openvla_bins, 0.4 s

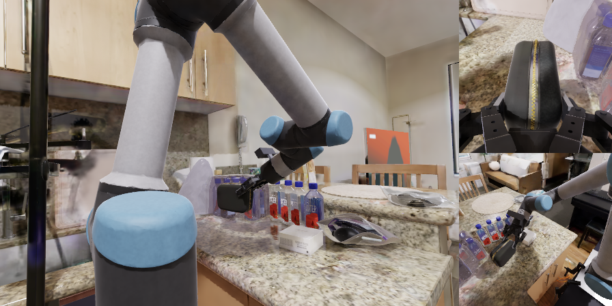R 57 135 793, -65 57 50, 61 0 79, 56. Camera 280, -4 -100 2

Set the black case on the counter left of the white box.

129 187 126 128 128 128 46
